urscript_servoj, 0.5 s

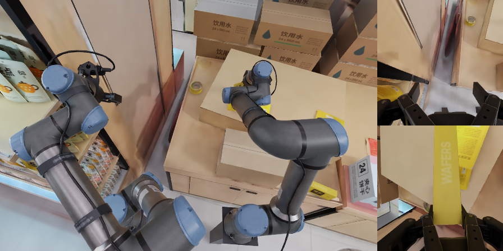R joints -82 -113 -96 -31 88 98, 736 -308 459, 48 4 -87, -88 2 -48, 41. L joints -46 -55 -109 -85 70 40, 380 331 702, 48 -3 -88, -2 -100 2, 88. Camera -129 -18 1364, 53 2 -85, 6 -100 2
servoj([-1.4233, -1.9751, -1.6838, -0.5474, 1.5372, 1.7038]) # right
rq_move(135) # right
servoj([-0.8059, -0.9545, -1.9110, -1.4840, 1.2170, 0.6992]) # left
rq_move(0) # left

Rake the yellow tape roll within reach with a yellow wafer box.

servoj([-1.2911, -2.1977, -1.4720, -0.3930, 1.5716, 1.7850]) # right
rq_move(250) # right
